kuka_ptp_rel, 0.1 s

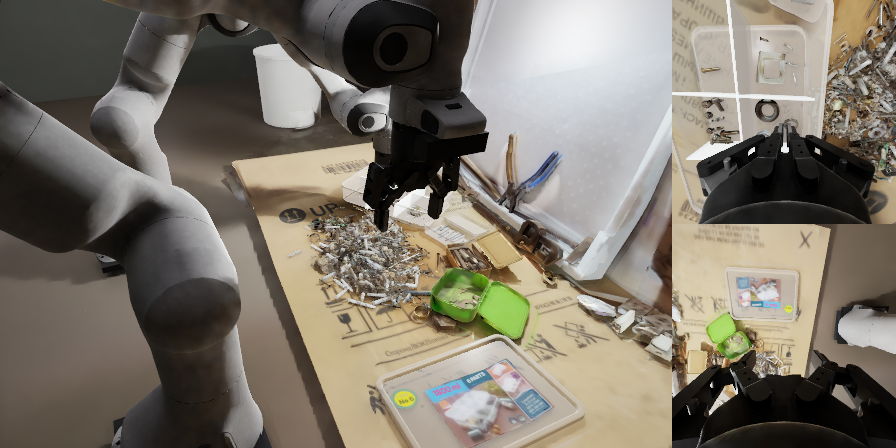R joints 0 -39 0 -153 0 112 45, 329 -303 302, -3 1 -100, -100 1 3, 85. L joints -20 34 9 -111 -7 145 11, 607 185 33, 0 1 -100, -88 -47 -1, 5. Camera -20 -766 647, 38 76 -53, 90 -44 0

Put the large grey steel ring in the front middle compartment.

L: PTP_REL {A1 -0.02, A2 0.00, A3 -0.01, A4 0.02, A5 0.01, A6 -0.04, A7 -0.05}
L: GRIP(0.0)
